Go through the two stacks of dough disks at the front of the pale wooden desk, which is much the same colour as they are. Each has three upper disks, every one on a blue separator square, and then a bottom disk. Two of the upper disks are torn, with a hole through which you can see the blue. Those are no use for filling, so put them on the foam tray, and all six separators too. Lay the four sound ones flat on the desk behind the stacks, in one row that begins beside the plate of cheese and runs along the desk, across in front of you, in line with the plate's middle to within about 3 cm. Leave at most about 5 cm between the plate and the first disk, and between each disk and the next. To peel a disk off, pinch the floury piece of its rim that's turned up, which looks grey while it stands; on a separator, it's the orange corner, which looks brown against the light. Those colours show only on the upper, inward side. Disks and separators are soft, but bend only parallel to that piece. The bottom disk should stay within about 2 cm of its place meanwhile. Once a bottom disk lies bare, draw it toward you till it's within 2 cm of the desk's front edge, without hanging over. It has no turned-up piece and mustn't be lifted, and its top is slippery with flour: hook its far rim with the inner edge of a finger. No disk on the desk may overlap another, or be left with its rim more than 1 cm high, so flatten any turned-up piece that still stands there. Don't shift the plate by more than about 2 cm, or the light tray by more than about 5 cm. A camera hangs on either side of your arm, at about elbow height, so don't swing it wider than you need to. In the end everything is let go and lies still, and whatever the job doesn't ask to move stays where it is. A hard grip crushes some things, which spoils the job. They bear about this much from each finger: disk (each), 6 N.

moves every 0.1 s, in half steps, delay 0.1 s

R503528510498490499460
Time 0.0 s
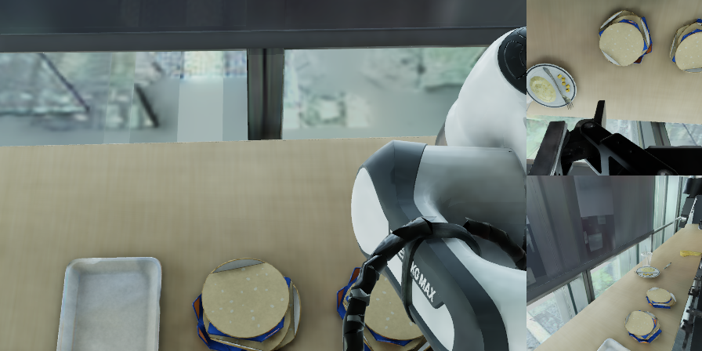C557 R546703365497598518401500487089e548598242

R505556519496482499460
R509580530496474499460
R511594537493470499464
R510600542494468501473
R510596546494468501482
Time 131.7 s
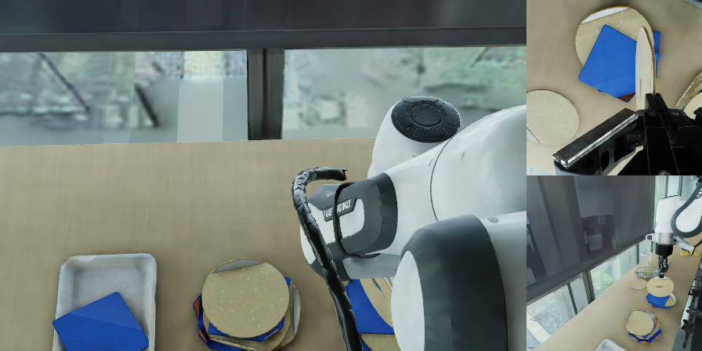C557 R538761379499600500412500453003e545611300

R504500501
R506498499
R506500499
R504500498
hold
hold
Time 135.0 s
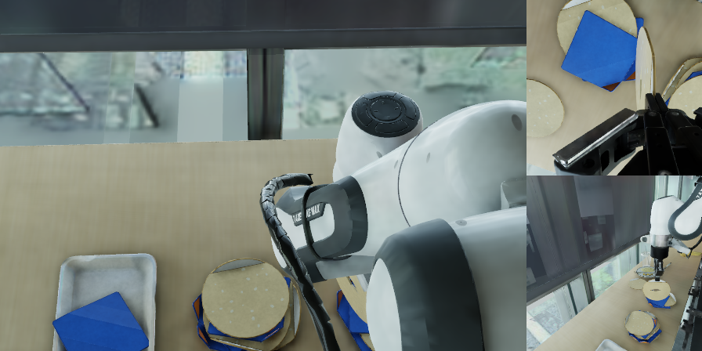C557 R529761380500600500412500453003e541612301

hold
hold
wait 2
R492500501
R486500502
R480500502
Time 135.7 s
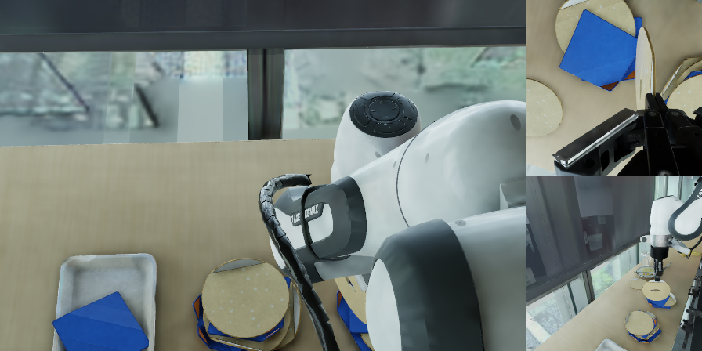C557 R528761380500600500412500453003e541612301

R479500504
R479500504
R479500504
R480500502
R486500502
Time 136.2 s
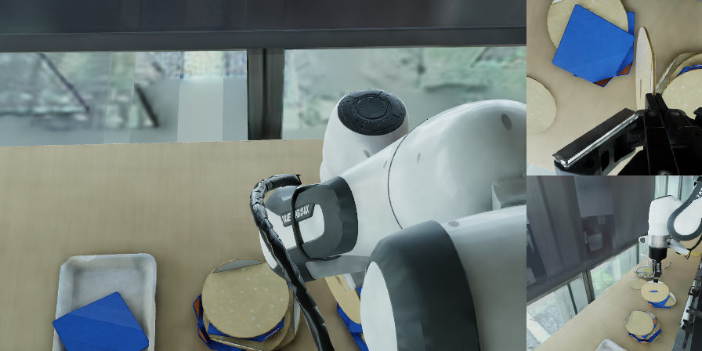C557 R525761381500600500411500453003e540612301

R492500501
hold
hold
hold
R492502501
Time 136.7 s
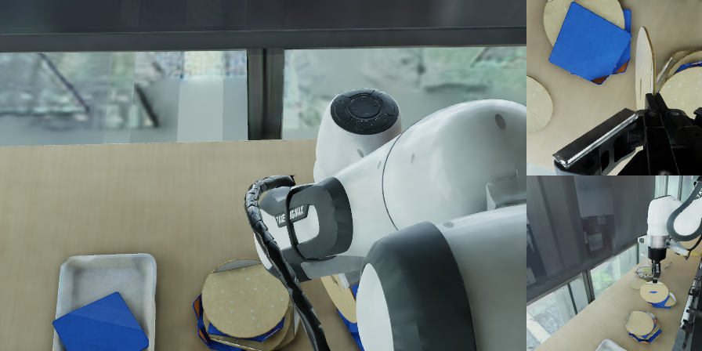C557 R523761381500600500412500453003e539612302

R486502502
R482500503
R482500503
R483500505
R485500503
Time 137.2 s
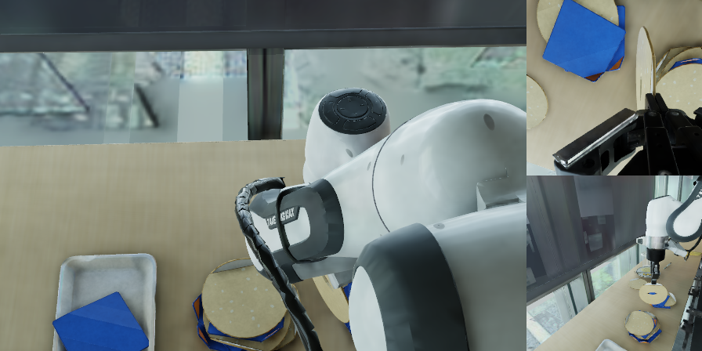C557 R520761381500600500412500453003e538612302

R486500504
R492500504
hold
hold
hold
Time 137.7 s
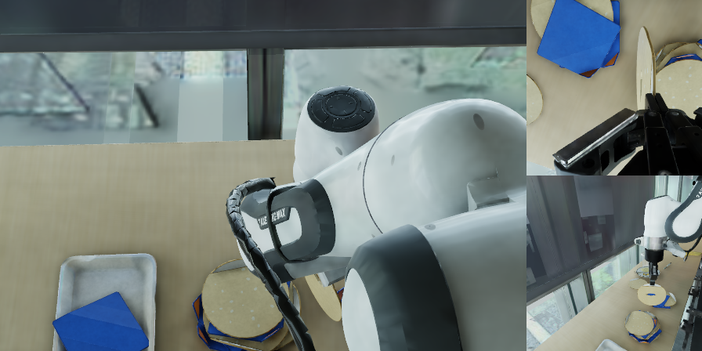C557 R518761382500600500412500453003e537613302

hold
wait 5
R492500501
R484500500
R479500501
R478500503
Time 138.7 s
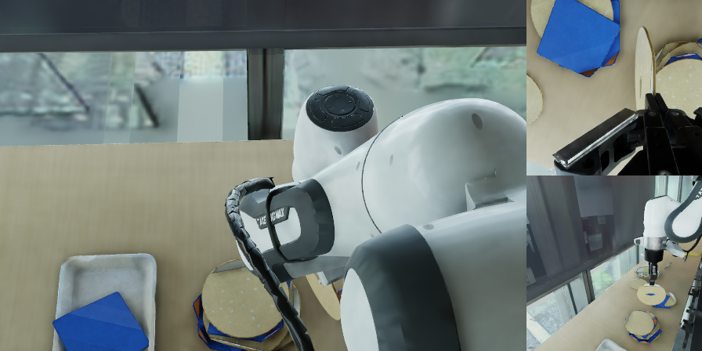C557 R517761382500600500412500453003e537613302

R478502503
R479502504
R482502503
R488502503
R493500502
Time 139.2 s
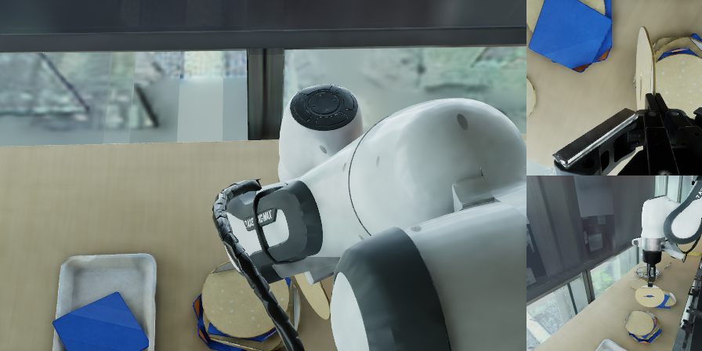C557 R513761382500600500412500453003e536613303

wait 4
R490500500
R483500502
R478500503
R476502501
R476502501
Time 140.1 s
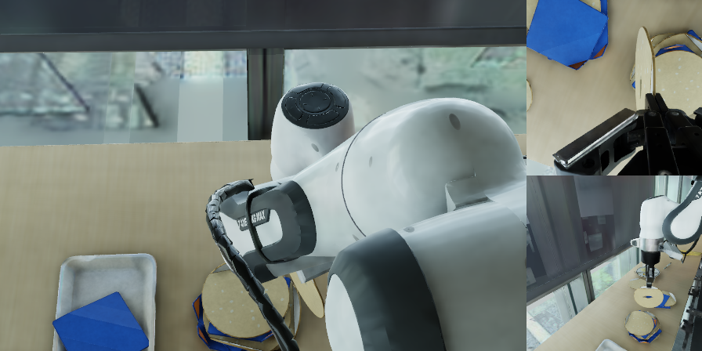C557 R511761383500600500412500453003e535614303

R478502503
R480500502
R486500502
R492500501
R496500502
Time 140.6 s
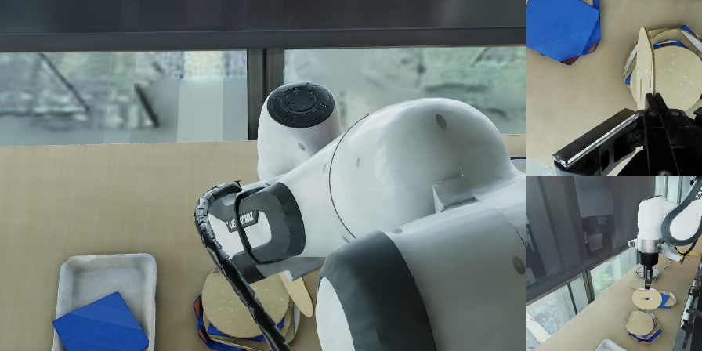C557 R508761383500600500412500453003e534614303

R497500500
hold
R490500500
R482500501
R476500501
R475500503
R476502501
R478502503
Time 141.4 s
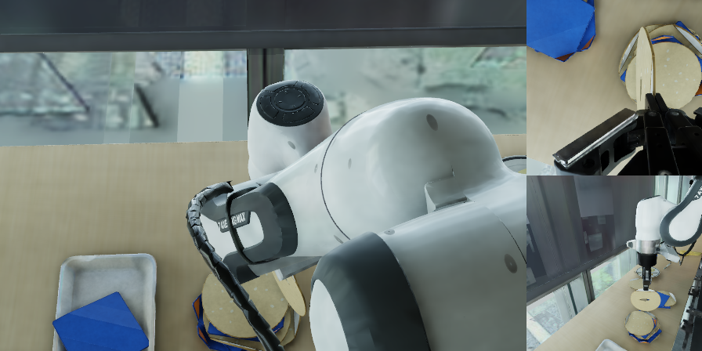C557 R505761383500600500412500453003e533615304

R480502502
R486500502
R492500501
R497500500
hold
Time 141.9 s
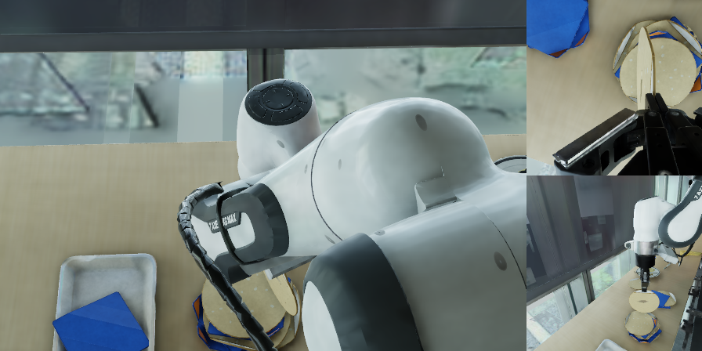C557 R502761384500600500412500453003e532615304

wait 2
R489500501
R483500502
R478500503
R478500503
R479500504
R479500504
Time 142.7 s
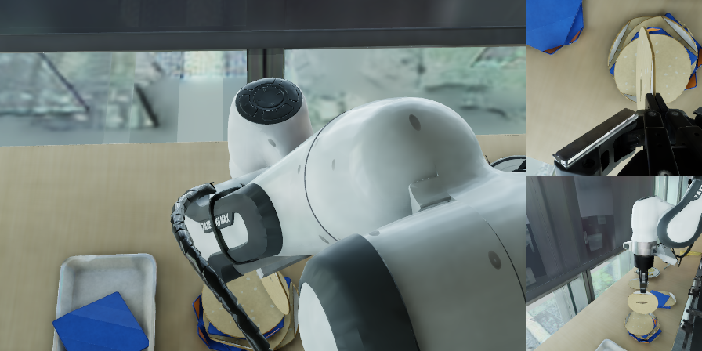C557 R499761384500600500412500453003e531616304

R482500503
R488502503
R494502501
hold
hold
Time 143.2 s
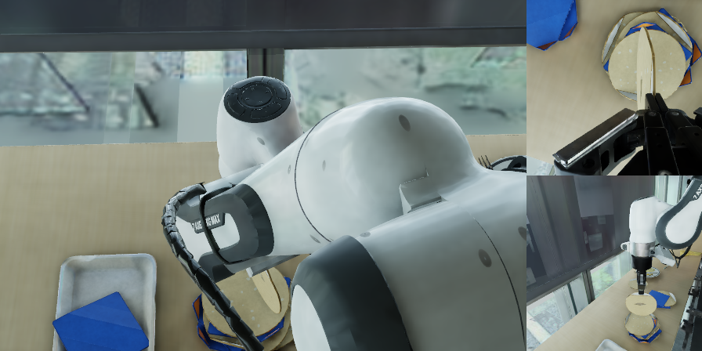C557 R496761384500600500412500453003e530616305

hold
R490500503
R485500503
R479500504
R478500503
R479500504
R480500502
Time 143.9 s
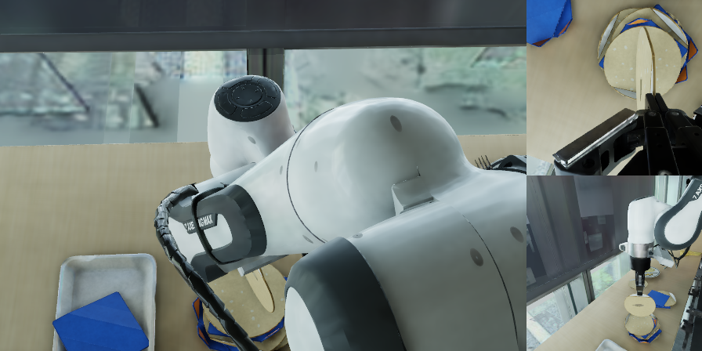C557 R494761385500600500412500453003e529617305

R482502503
R489502501
R494502501
hold
hold
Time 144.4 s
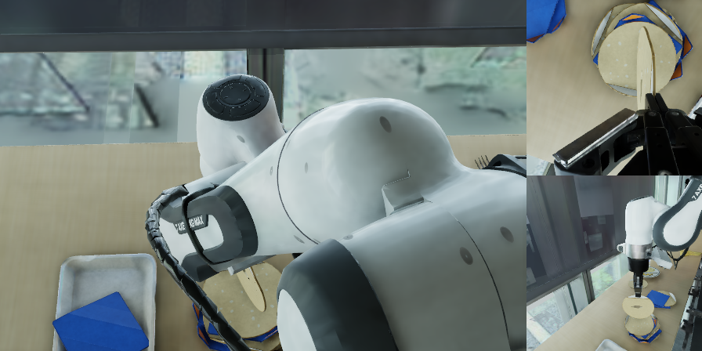C557 R491761385500600500412500453003e528618305

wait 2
R492500501
R485500503
R479500504
R476500504
R478500503
R478502503
R480502502
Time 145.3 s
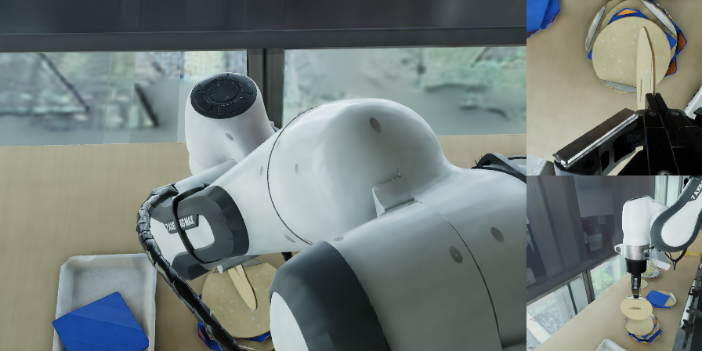C557 R488761386500600500412500453003e526618306

R488502503
R493502502
hold
hold
hold
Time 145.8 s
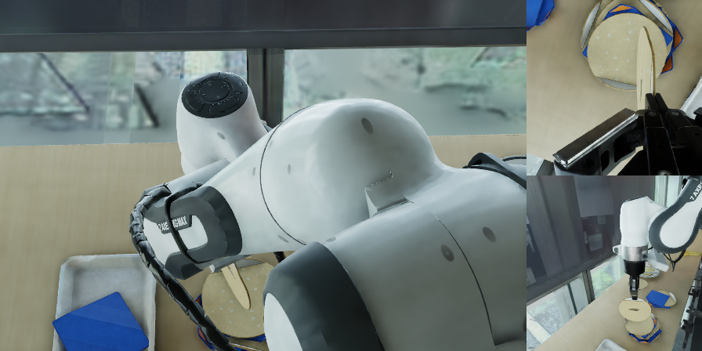C557 R486761386500600500412500453003e525619306

hold
R490500500
R484498500
R479500501
R478500503
R478500503
R479502504
R482502503
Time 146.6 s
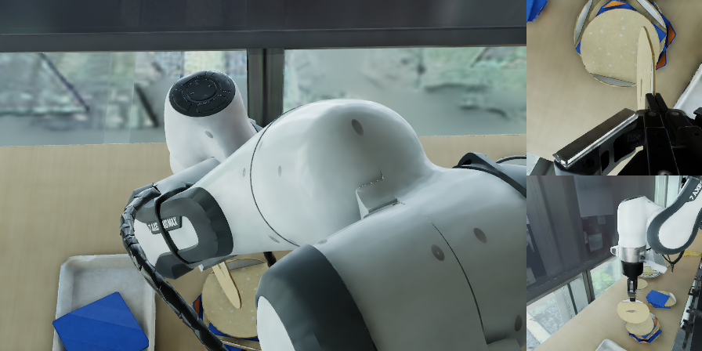C557 R482761386500600500412500453003e524620307

R488502503
R493500502
hold
hold
hold
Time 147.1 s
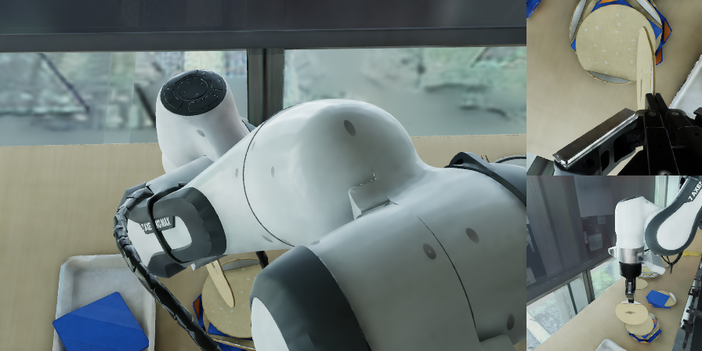C557 R480761387500600500412500453003e523620307

R492500501
R486500502
R480500502
R478502503
R478502503
R479502504
R482502503
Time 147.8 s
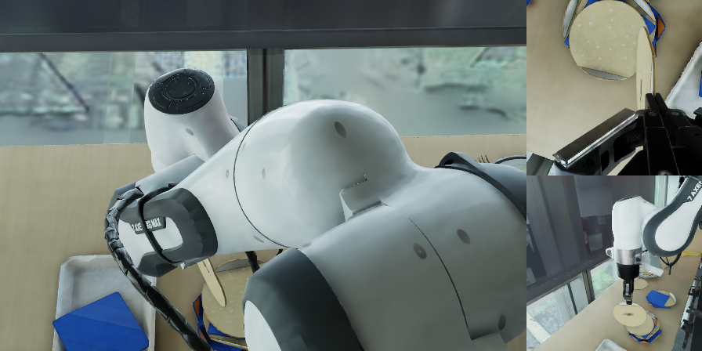C557 R477761387500600500412500453003e522621307

R488502503
R493502502
hold
hold
hold
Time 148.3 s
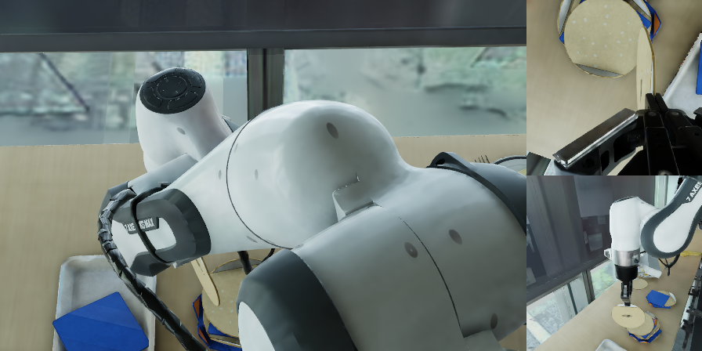C557 R475761387500600500412500453003e521622308

hold
R492498501
R485498503
R479500504
R478500503
R478502503
R479502504
R482502503
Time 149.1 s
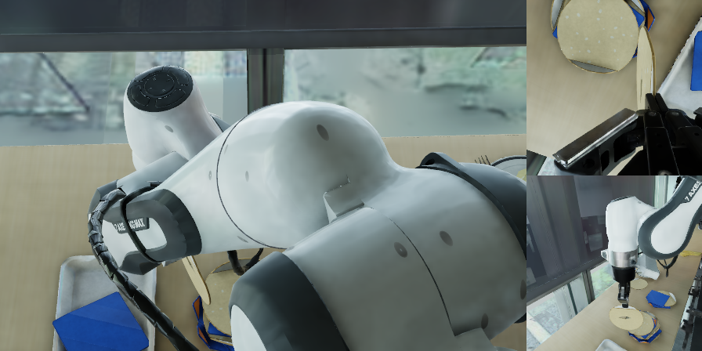C557 R471761388500600500412500453003e520623308

R489502504
R493500502
R499500502
hold
hold
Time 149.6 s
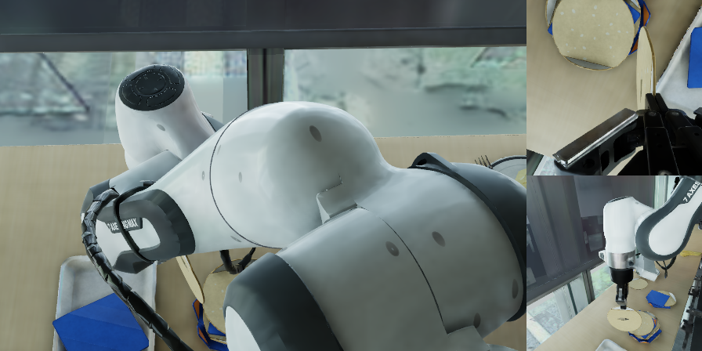C557 R469761388500600500412500453003e519624308

hold
R492500501
R483500502
R480500502
R478502503
R478502503
R479502504
R481502505
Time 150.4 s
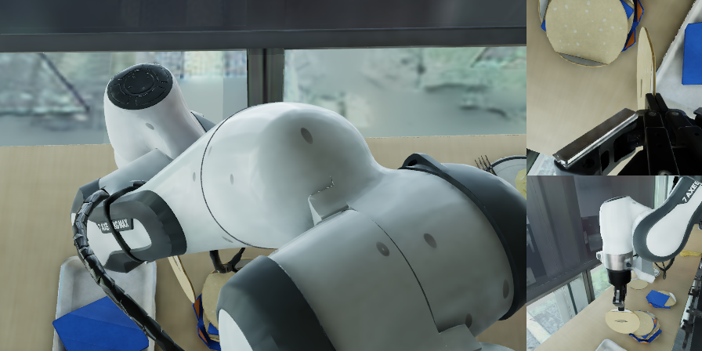C557 R466761388500600500412500453003e518625309

R488502503
R493502502
hold
hold
hold
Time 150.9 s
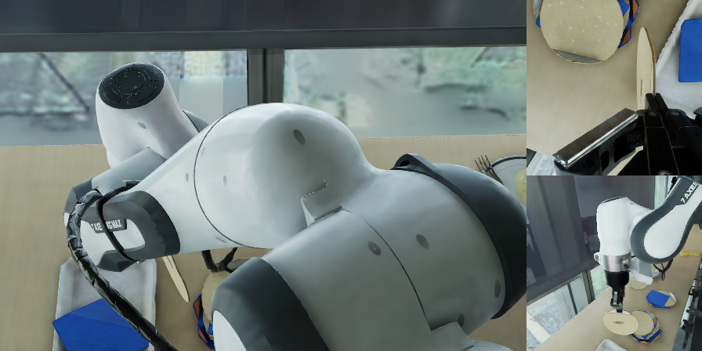C557 R464761389500600500412500453003e517625309

R490500503
R483500502
R478500503
R478500503
R478500503
R479502504
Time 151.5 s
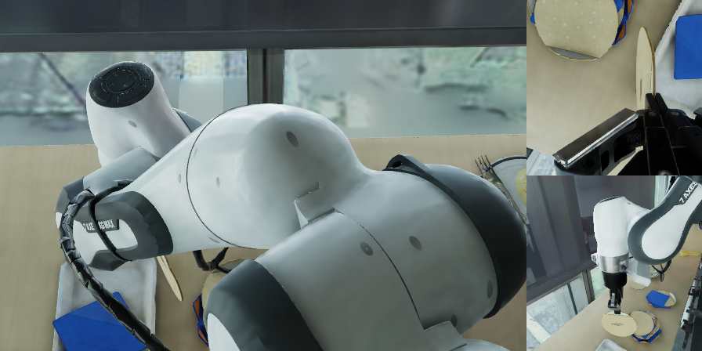C557 R461761389500600500412500453003e516626309

R482502503
R488502503
R493502502
hold
hold
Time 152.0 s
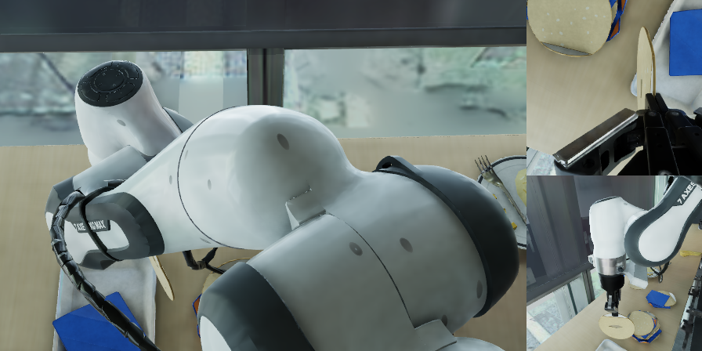C557 R459761389500600500412500453003e515627310

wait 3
R494504498
R489510494
R485512493
R485514493
R484514495
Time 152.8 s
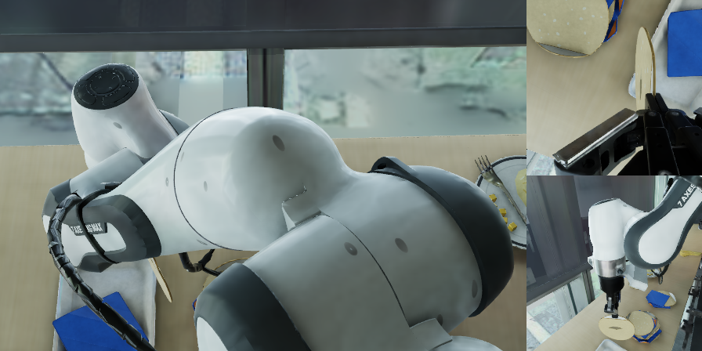C557 R457762388500600500412500453003e514628310

R485514496
R487512497
R490508500
R493504502
R496502505
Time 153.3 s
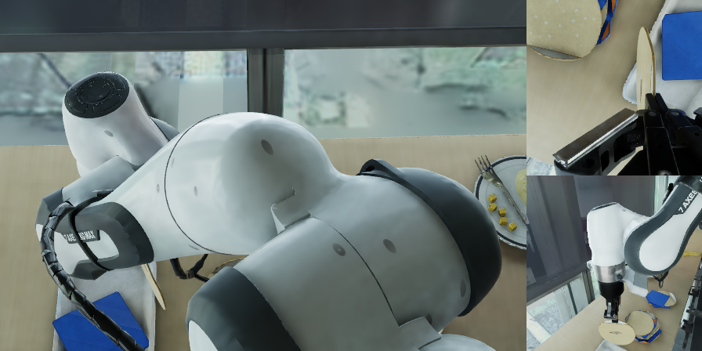C557 R455764387501600499412500453003e513629310

R496502505
R498502503
hold
hold
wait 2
R495506496
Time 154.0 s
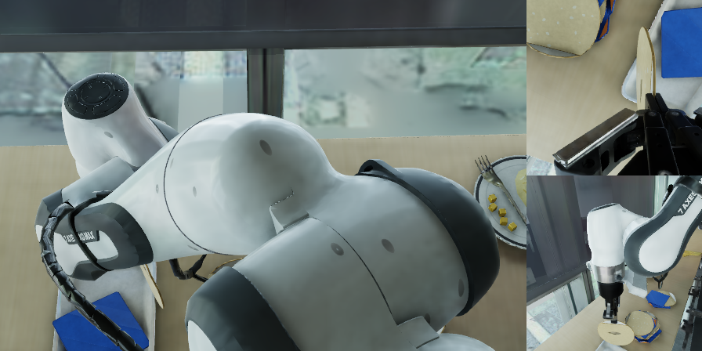C557 R455764388500600500412500453003e512630310

R491508493
R487512490
R486514492
R486514492
R487512494
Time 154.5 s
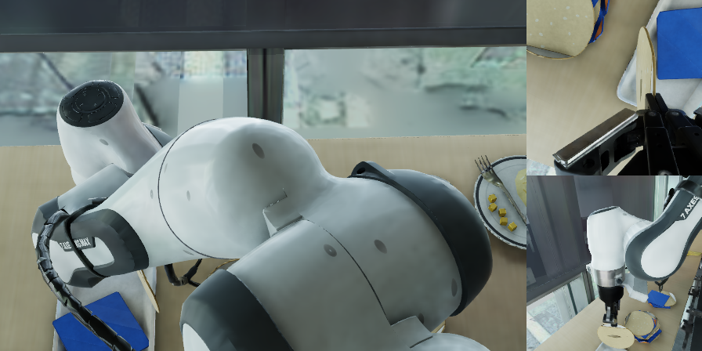C557 R453766386500600500412500453003e511631311

R490510497
R493506499
R496502502
R499500504
R499500504
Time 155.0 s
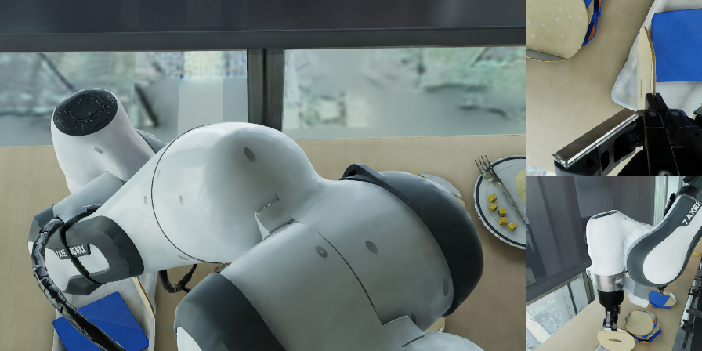C557 R451768385500600500412500453003e510632311

hold
hold
hold
R497506498
R491510495
R488512493
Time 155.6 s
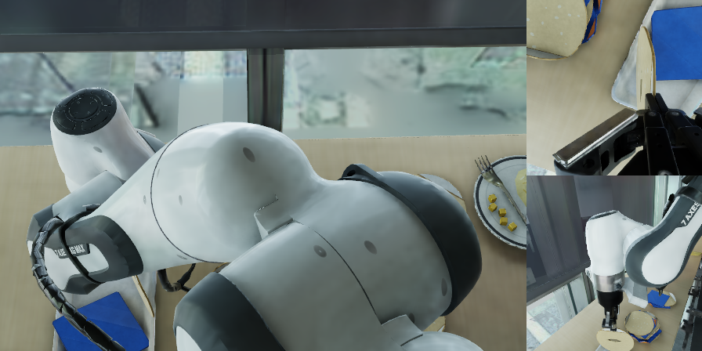C557 R451768385500600500412500453003e510632311

R486514492
R485514493
R487512494
R487510497
R493506499
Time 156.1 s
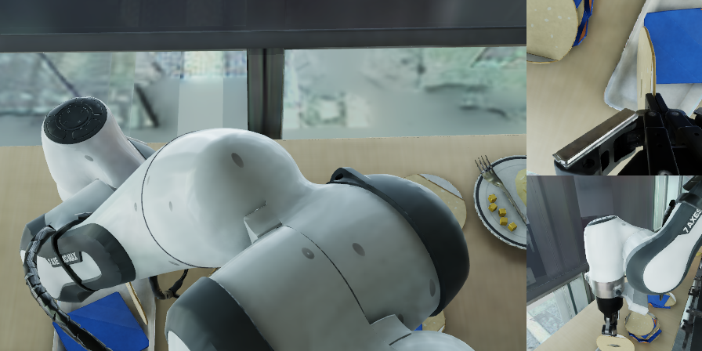C557 R448771384500600500412500453003e508634311

R496504502
hold
hold
hold
hold
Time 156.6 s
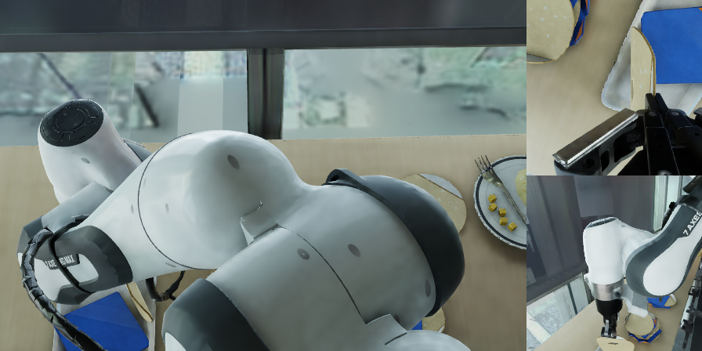C557 R447771383500600500412500453003e508634311

R494506498
R491510495
R486514492
R486516492
R485516493
